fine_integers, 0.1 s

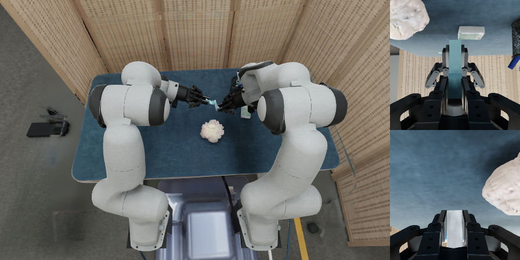R 519 -101 112, 7 74 -67, -100 10 0, 18. L 526 -18 169, -9 -93 -35, 100 -9 0, 16. Camera -148 20 1126, 46 1 -89, 0 -100 -2
51871,-10072,11240,-16268,17968,7217,1813,52630,-1847,16896,15457,14112,-10785,1614

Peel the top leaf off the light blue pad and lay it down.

51914,-10071,11244,-16290,17960,7232,32,52662,-1718,17126,15448,14140,-10803,1618
